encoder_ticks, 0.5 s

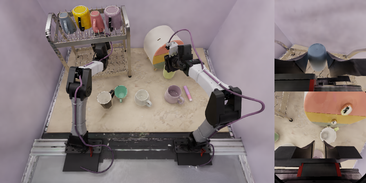R joints 11 98 77 -21 -9 -10, 451 -191 165, 69 30 -66, 42 -91 3, 33. L joints -10 135 98 37 -28 -1, 667 266 165, 95 31 -2, 31 -95 1, 64. Camera -114 10 858, 49 -1 -87, 0 -100 1
2177,3160,2922,1810,1947,1936,33,1933,3587,3159,2473,1725,2041,64

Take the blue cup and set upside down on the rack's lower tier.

2173,3185,2940,1796,1943,1944,34,1940,3602,3171,2474,1728,2050,23
